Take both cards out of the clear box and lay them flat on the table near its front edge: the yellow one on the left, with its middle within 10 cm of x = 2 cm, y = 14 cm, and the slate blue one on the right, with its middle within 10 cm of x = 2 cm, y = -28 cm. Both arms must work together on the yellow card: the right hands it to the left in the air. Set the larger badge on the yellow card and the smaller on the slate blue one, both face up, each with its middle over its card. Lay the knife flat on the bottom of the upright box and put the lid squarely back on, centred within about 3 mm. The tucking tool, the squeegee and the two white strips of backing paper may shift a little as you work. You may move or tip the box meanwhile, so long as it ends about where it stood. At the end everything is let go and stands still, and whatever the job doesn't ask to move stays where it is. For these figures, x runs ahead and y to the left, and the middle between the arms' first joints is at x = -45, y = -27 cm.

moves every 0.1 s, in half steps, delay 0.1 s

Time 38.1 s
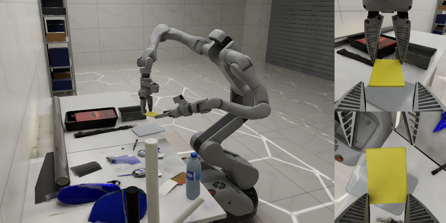C520 R465669716500600498441498419066e487556792 L486670704422536552555497584089e633639641

L482504503
L482506501
L487504497
L491502496
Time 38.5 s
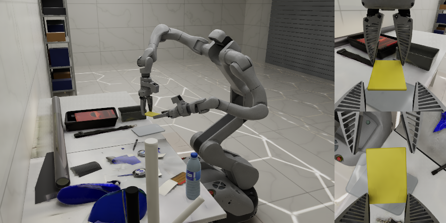C520 R465669716500600498441498419066e487556792 L484671706422536551554498584089e631641642

L489502499
L487504499
L487504499
L487504499
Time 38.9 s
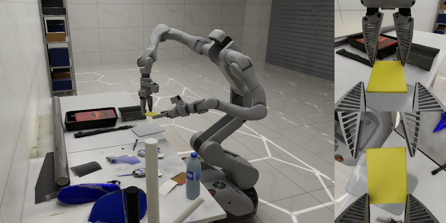C520 R465669716500600498441498419066e487556792 L482671707422536551554498584089e629642642

L491502496
L494502493
L496502493
L497500495498498501495
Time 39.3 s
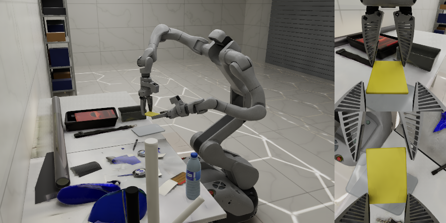C520 R465669716500600498441498419066e487556792 L481672707422536551554498584089e628642642

L497498495498498501495
L497498495499498502489
L497498497501500502489
L498500499500500500489
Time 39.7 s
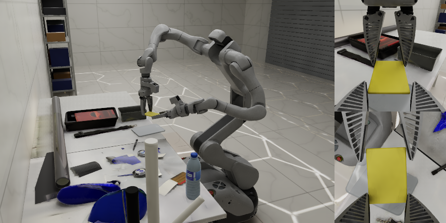C520 R465669716500600498441498419066e487556792 L481672707422536550554498584077e628642642

L500500500500500500489
L500500500500500500489
L500500500500500500495
L500500500500500500495
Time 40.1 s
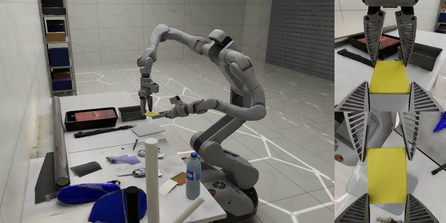C520 R465669716500600498441498419066e487556792 L481672706422536550554498584074e628643642

L500500500500500500495
L500500500500500500505
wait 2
R500500500500500500524
R500500500500500500524
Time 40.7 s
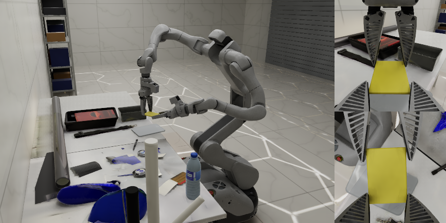C520 R465669716500600498441498419069e487556792 L481672706422536550554498584074e628643642

R500500500500500500516
hold
hold
hold
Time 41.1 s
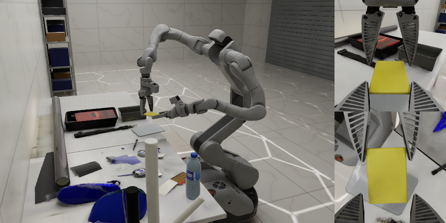C520 R465669716500600498441498419087e487555792 L481672706422536550554498584074e628642642

hold
R499472502
R495444505
R482458525498504501488 L519500487
R467488548498510501488 L539500475
R470504549500512500494 L539502482
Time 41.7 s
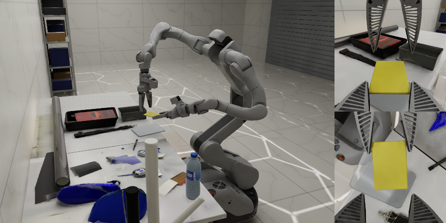C520 R462663719500600498439498421077e488553796 L483672704421536550553499585074e631641642

R469508547500510500500 L533506477501498498500
R463514555500512500500 L530506463501494498500
R459518563500514500500 L533508458500494500500
R475510538500508500500 L522506480
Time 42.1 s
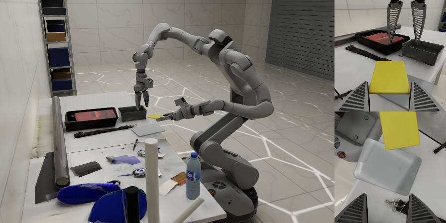C520 R456665730500600498433498426074e490554803 L489672696420537547550499586074e639637642

R474510536500508500500e505496513 L519510470501494498500
R466516550500510500500e507500519 L519512445501488498500
R459514556501512502500 L521514437501486498500
R474508534501506502500 L514510465501492498500
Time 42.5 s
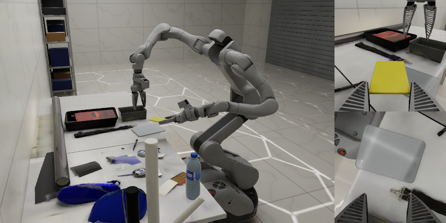C520 R450668739500600498428499431074e491555807 L492674687417537542545498589074e646634644

R474510536500508500500 L513510463499492498500
R466516550500510500500 L516512444499488498500
R461522564500512500500 L520514433499486498500
R479516539499508498500 L513510462502492499500
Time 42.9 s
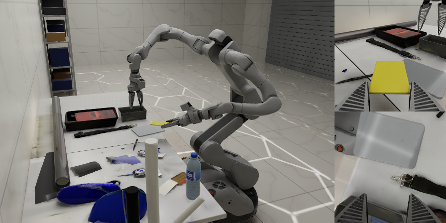C520 R443670747499600498424498435074e492557811 L495676677415539535538498593074e651631646

R480516541499508498500 L513510462502492499500
R471520553502510499500 L516512444499488498500
R463524565502514499500 L520514435499486498500
R480516541500508500500 L513508462501490498500
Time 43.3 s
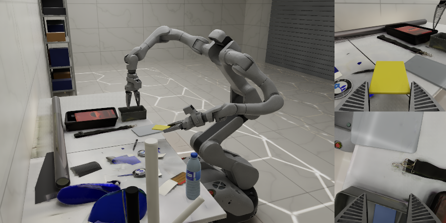C520 R437672756499600498419498441074e493560814 L498679667413539529531498595074e655629649

R480518542501508498500 L512510460501490498500
R471520553501510498500e502512506 L516512442499488498500
R465524563500512500500 L519516431499486498500
R481516536500508500500 L510508460500492500500
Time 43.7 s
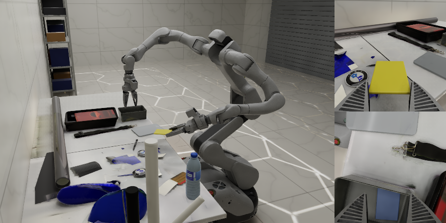C520 R431675766499600498416498446074e494563815 L501681656411541522523498597074e657628651

R488524526 L510508460500490500500
R486534526499504498500 L516510442499486498500
R483540529500506500500 L519514429501486498500
R490546517 L519516429501486498500
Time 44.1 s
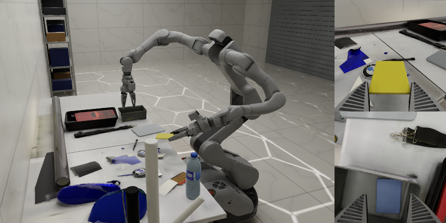C520 R427680772499600498413498450074e493566816 L503683645410542514515498599074e659627653

R499550504 L519514431499486498500
R501554498 L518510433500486500500
R501550496 L517512431499484498500
R501546498 L519514429499484498500
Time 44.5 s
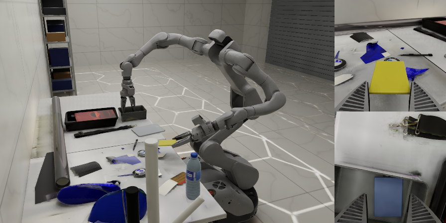C520 R425689774498600498413498451074e492571815 L507686631410543505505498600074e660626655

R501544496 L519514429499484498500
R501538496 L518514427499484498500
R501534496 L516512428500486500500
R500532494 L517514429501486498500
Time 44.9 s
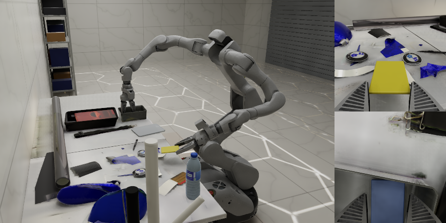C520 R425697774498600499413498451074e491575813 L511689617411545495494498600074e661627656

R500520494 L515516432499486498500
R503508495 L513520439499486498500
R501502496 L512518449500488500500
R501502496 L506506469500492500500
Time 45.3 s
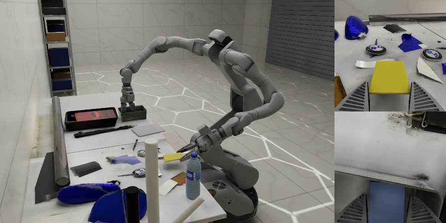C520 R425700774499600499413498451074e491577811 L514693605412546487485498599074e659628656

R501502496 L502514483
R501502496 L500522492
R501502496 L498524494
L497518497
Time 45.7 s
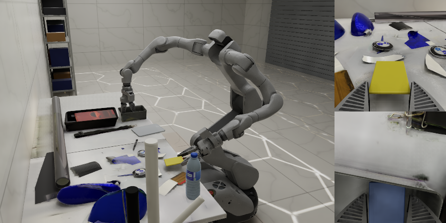C520 R425700773499600499413498451074e491577811 L515696602413546485482498598074e658630657

L498514499
L498510501
L498510501
L496510501
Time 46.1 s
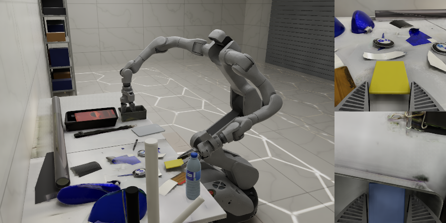C520 R425700773499600498413498451074e491577811 L515699601413546485482498598074e657631656

L496510501
L497508503
L499506502
hold
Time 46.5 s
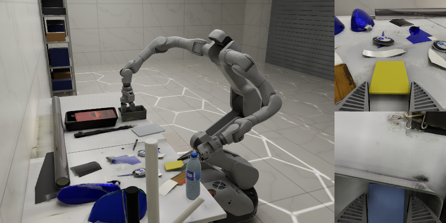C520 R425700773499600498413498451074e491577811 L515702601413546485482498598074e657631656

hold
L497498503498502501514
L497498503498502501511
L498500501500500500506
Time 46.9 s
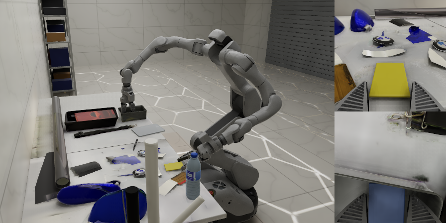C520 R425700773499600498413498451074e491577811 L515702601413546485482499598081e656631656

hold
hold
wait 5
R501504502 L498468499
R501508502500504500500 L496438499
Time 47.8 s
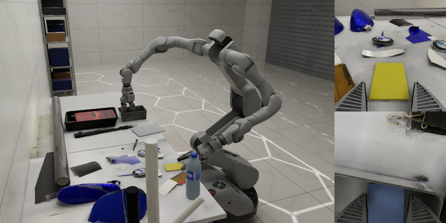C520 R425700773499600498413498451074e491577811 L515701601413546485482498598084e656631656

R502506499 L499456498
R501506502 L478478493501508502516
R499506502 L454478481501514504516
R501508502 L435480472500516506509
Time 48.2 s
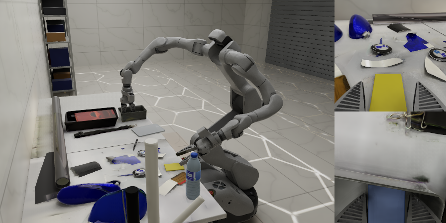C520 R425701773499600498412498452074e490578811 L512693601412545488486498599094e656630653

R499506502 L428490471498516507500
R501504502 L429492475498516507500
R501502502500500500484 L431490473498516507500
R501502502500500500484 L428492471498518507500
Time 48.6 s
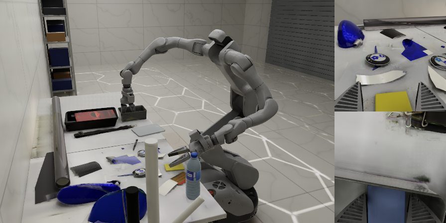C520 R425702773499600498412498452069e490578811 L499693596410543498497497600099e644633641

R501502502502500499492 L432492470498516507500
R501502502502500499493 L432488468498516507500
R501502502500500500493 L428490469498516509500
L431488466498514509500
